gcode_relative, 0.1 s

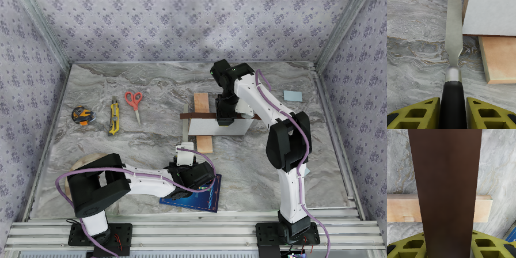R 376 -101 126, 1 11 -99, -100 -5 -1, 22. L 255 32 55, 81 1 -59, 1 -100 -1, 20. Camera -144 3 971, 49 0 -87, 0 -100 0

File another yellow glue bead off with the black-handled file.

T1 G91 G1 X0.0 Y0.0 Z0.0 A0.0 B0.0 C0.0 S0.0
T2 G91 G1 X6.5 Y3.0 Z-0.9 A0.1 B0.0 C-0.1 S0.0
